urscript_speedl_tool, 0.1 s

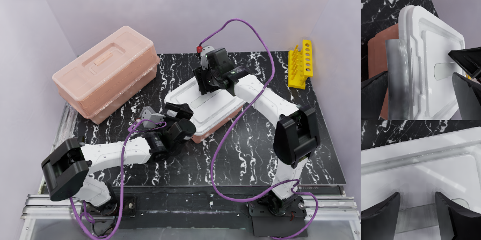R 78 765 604, -32 70 64, 89 0 45, 49. L -29 769 474, -8 32 94, 47 -82 32, 90. Camera 941, -3 86 50, 100 3 0

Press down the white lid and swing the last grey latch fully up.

speedl(in_tool([0.015, 0.003, -0.007, -0.02, 0.04, 0.00]), a=5) # right
rq_move(115) # right
speedl(in_tool([0.009, -0.013, -0.007, 0.11, 0.01, 0.22]), a=5) # left
rq_move(8) # left
